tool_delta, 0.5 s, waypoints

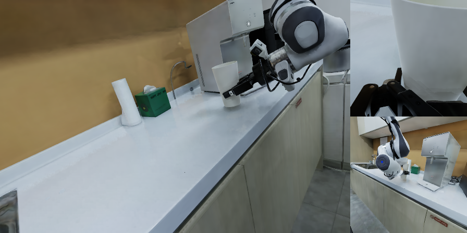R 146 182 659, -84 35 42, 45 0 89, 72. Camera 254, -9 32 94, 96 27 0

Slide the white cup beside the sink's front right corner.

R534298552526502490459
